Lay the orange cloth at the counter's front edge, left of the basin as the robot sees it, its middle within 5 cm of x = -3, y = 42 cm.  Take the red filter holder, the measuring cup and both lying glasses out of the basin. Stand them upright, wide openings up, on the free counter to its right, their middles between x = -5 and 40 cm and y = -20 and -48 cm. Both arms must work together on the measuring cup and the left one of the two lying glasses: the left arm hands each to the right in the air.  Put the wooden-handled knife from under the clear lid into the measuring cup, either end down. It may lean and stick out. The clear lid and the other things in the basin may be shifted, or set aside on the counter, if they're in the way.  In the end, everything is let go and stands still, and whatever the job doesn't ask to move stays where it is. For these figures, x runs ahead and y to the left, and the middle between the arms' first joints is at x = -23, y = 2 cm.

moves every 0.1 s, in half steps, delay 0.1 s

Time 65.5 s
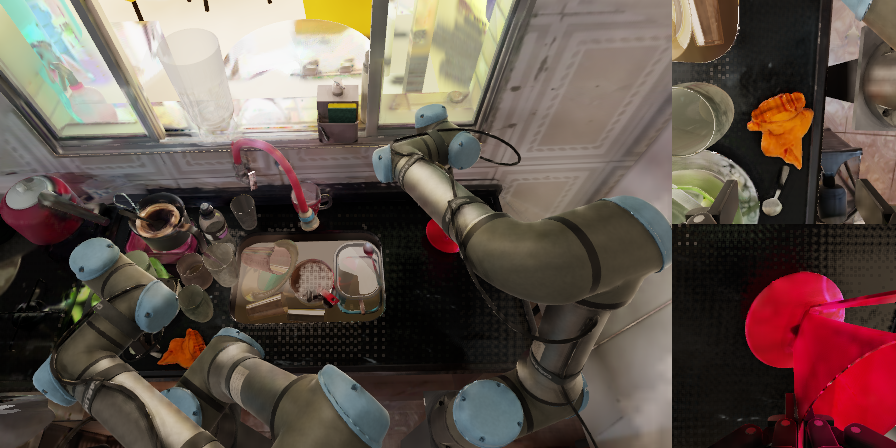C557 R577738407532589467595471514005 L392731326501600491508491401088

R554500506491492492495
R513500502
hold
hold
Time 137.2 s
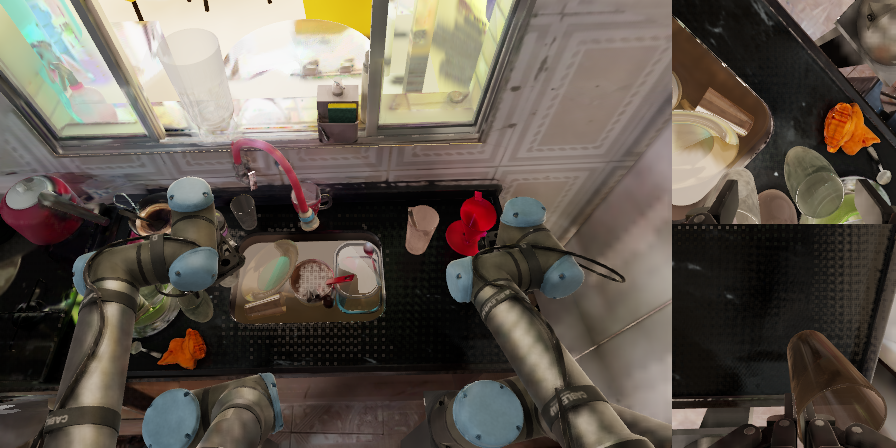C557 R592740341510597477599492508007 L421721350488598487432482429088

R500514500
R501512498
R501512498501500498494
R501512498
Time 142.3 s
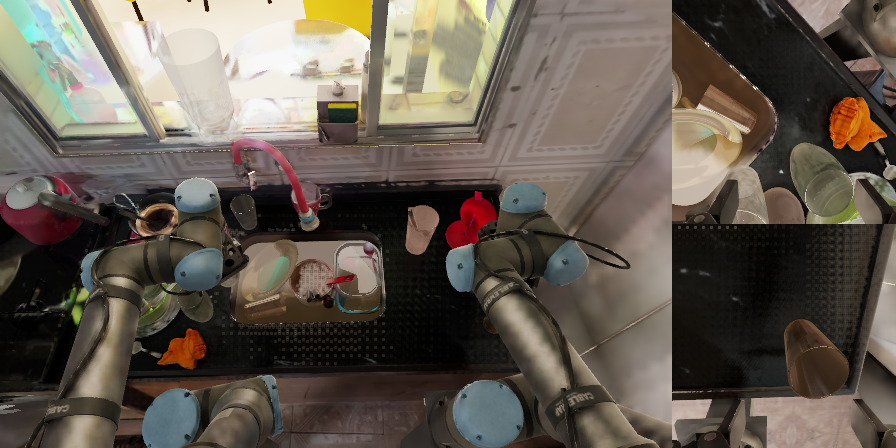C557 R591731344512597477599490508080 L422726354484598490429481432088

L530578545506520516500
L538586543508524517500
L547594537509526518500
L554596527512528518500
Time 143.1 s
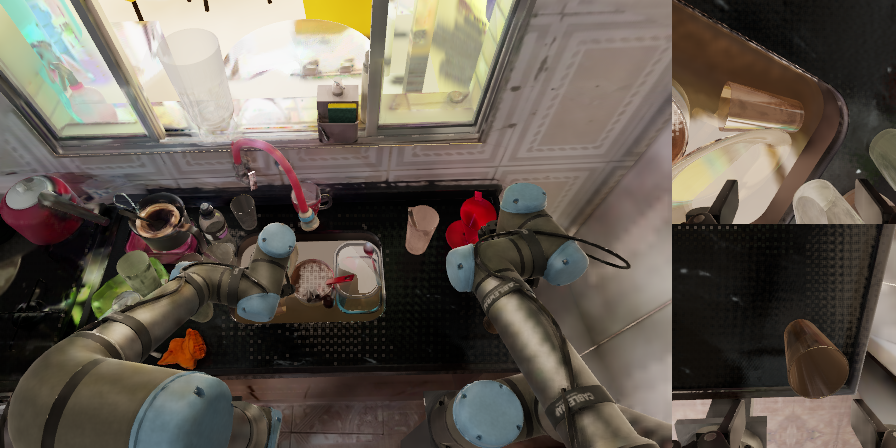C557 R591731344512597477599490508080 L440758364463592511416472453088

L550562481514522512500
L542552478512518511500
L534540479512516508500
L524530483508512506500
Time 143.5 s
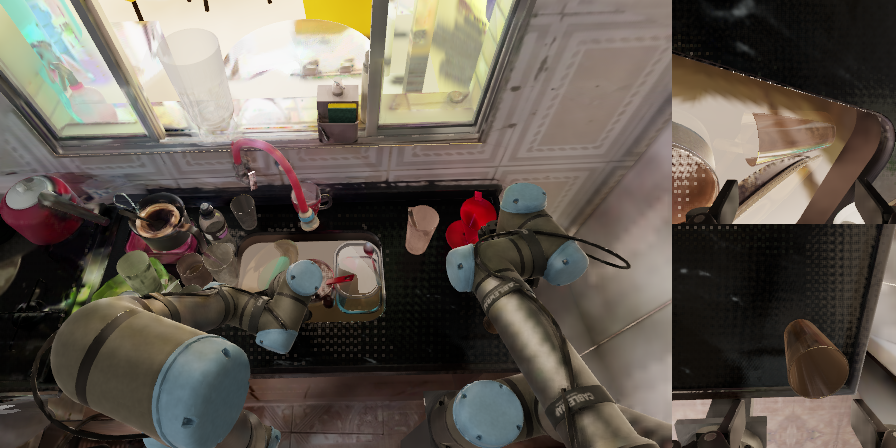C557 R591731344512597477599490508080 L448768361459588524413470462088

L513518487505508503500
L505508493
hold
hold
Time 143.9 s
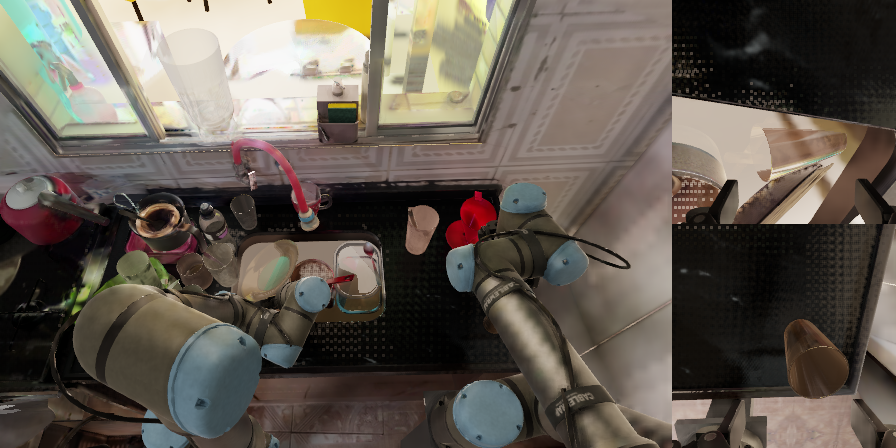C557 R591731344512597477599490508080 L450770359459587527412469464088

hold
hold
L496508502500498500472
L492516504500498500472
L488524506500498500473
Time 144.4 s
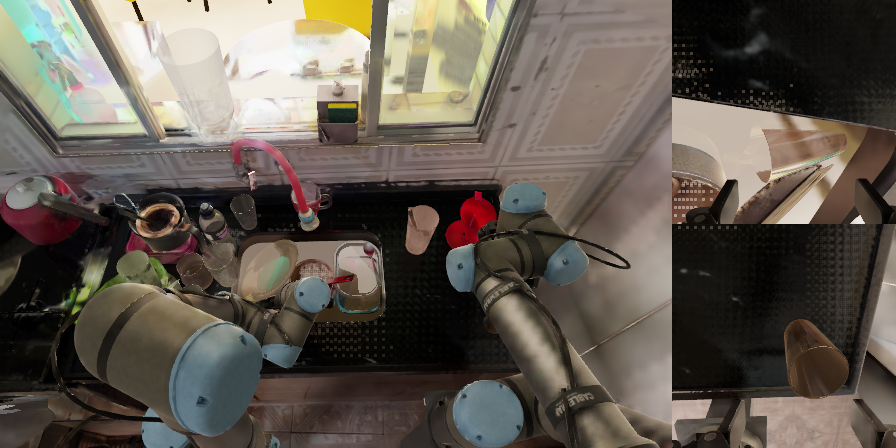C557 R591731344512597477599490508080 L449771360459587527412469463073

L488524506498500499487
L492516504
L494514505
L494516505500498500500
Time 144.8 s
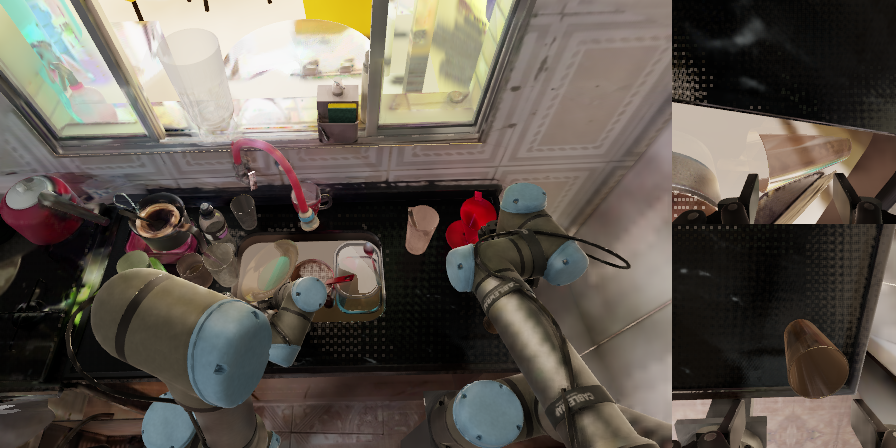C557 R591731344512597477599490508080 L448774361459587526412470463060

L494516505
L495514504
L494512505
L493514503
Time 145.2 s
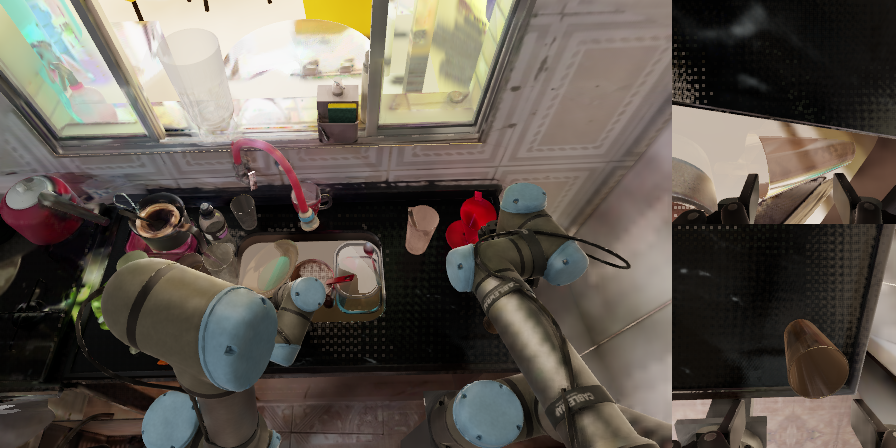C557 R591731344512597477599490508080 L447777362459587526412470462060

L493512503
L496512502
L495512504
L496510502
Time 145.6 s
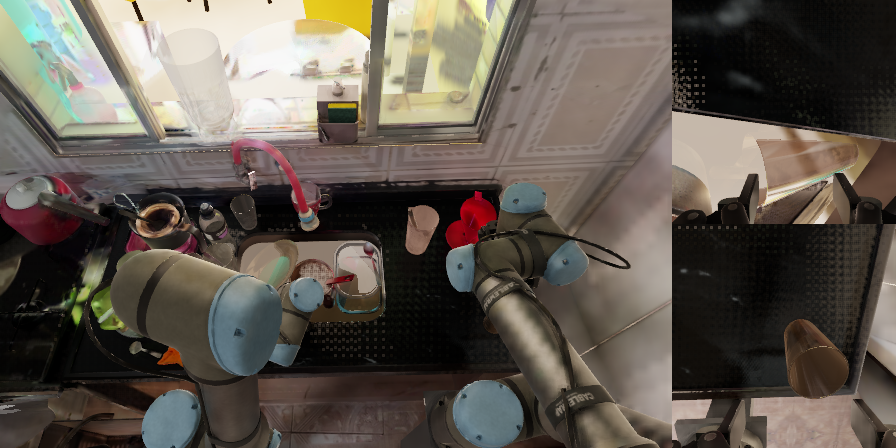C557 R591731344512597477599490508080 L446779362458587526412469462060

L496510502
L496508502
L496508502
L497506501
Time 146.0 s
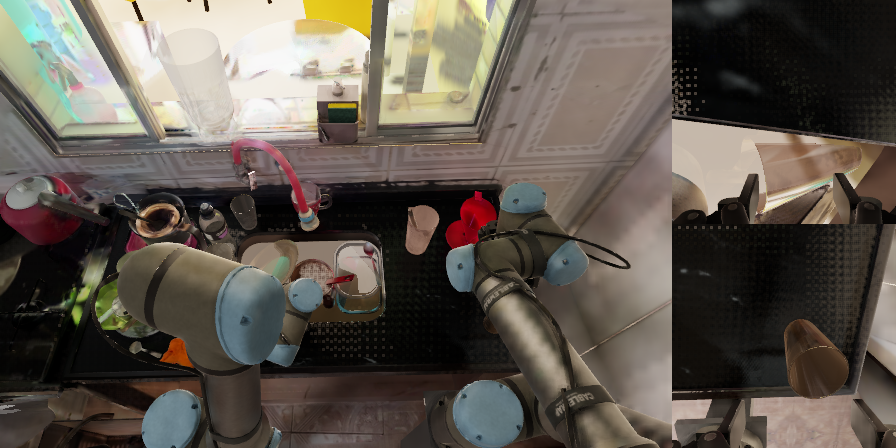C557 R591731344512597477599490508080 L445781363458587526413469462060

L500506500
L500506500
L499506502
L498506503
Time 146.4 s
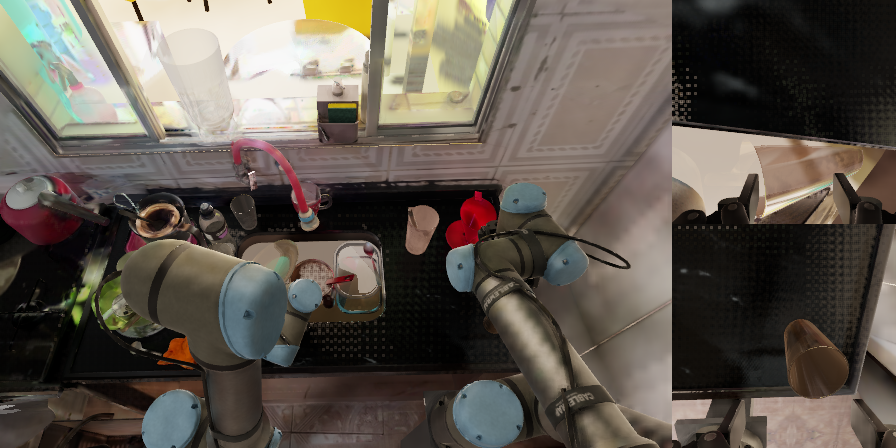C557 R591731344512597477599490508080 L444782363458587526413469462060

L499504502
L499504502
L499504502
L497506501
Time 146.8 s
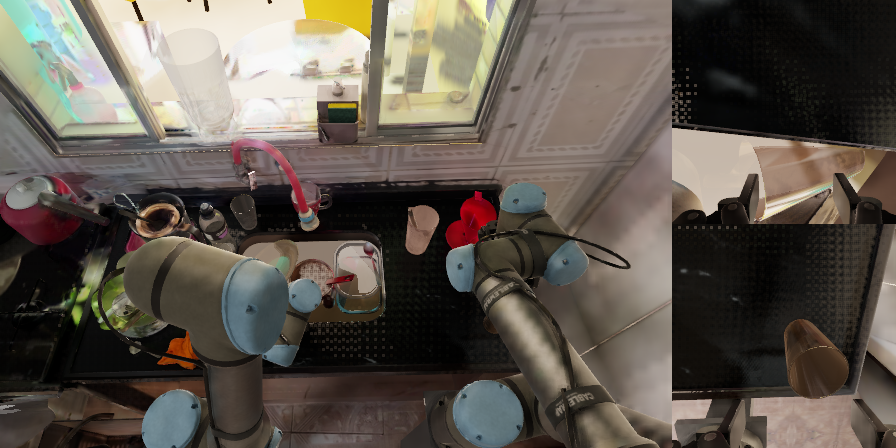C557 R591731344512597477599490508080 L444782363458587526413469462060

L497506501
L497506501
L499504502
L499504502500500500460
